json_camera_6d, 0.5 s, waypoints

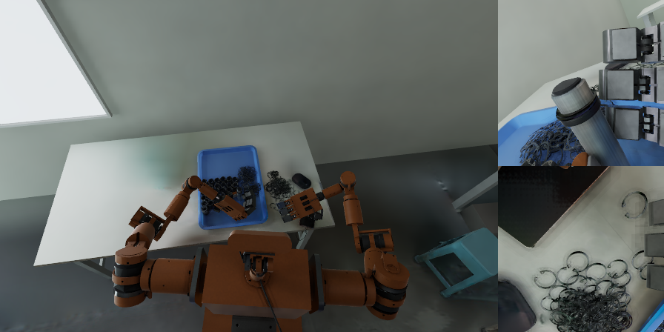R 290 257 1453, 31 18 93, 84 41 -36, 86, tips -130 -42 140, -190 -138 124, -167 -169 125, -141 -194 112. L -48 162 1503, 23 -74 63, 96 6 -28, 26, tips -135 63 125, -126 99 122, -98 121 122, -74 144 110. Camera 1399, 0 -56 -83
{"right": {"position": [0.290, 0.257, 1.453], "rotation": [0.447, -0.895, 0.019, 0.838, 0.410, -0.360], "gripper": 0.086, "thumb": [-0.130, -0.042, 0.140], "index": [-0.190, -0.138, 0.124], "middle": [-0.167, -0.169, 0.125], "ring": [-0.141, -0.194, 0.112]}, "left": {"position": [-0.048, 0.162, 1.503], "rotation": [-0.172, -0.668, -0.724, 0.957, 0.061, -0.284], "gripper": 0.026, "thumb": [-0.135, 0.063, 0.125], "index": [-0.126, 0.099, 0.122], "middle": [-0.098, 0.121, 0.122], "ring": [-0.074, 0.144, 0.110]}}

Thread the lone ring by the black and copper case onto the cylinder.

{"right": {"position": [0.293, 0.256, 1.457], "rotation": [0.446, -0.895, 0.016, 0.836, 0.410, -0.364], "gripper": 0.085, "thumb": [-0.130, -0.043, 0.140], "index": [-0.190, -0.137, 0.124], "middle": [-0.167, -0.168, 0.125], "ring": [-0.140, -0.193, 0.112]}, "left": {"position": [-0.048, 0.163, 1.504], "rotation": [-0.174, -0.667, -0.725, 0.957, 0.058, -0.283], "gripper": 0.025, "thumb": [-0.134, 0.063, 0.126], "index": [-0.126, 0.099, 0.122], "middle": [-0.098, 0.121, 0.122], "ring": [-0.074, 0.144, 0.110]}}
